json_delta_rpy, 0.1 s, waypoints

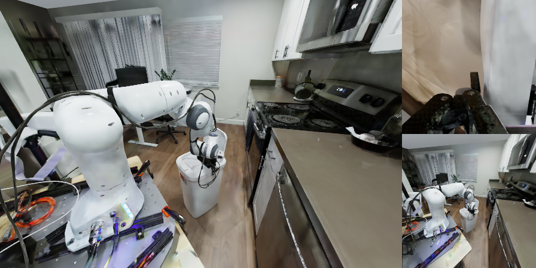R 596 177 -375, 0 0 -100, 4 100 0, 38. Camera 32 -418 401, 54 70 -46, 79 -61 0

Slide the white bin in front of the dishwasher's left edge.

{"arm": {"position": {"x": 0.0, "y": 0.0, "z": 2.0}, "rotation": {"roll": -0.4, "pitch": 0.2, "yaw": -0.5}, "grip": 0.00}}
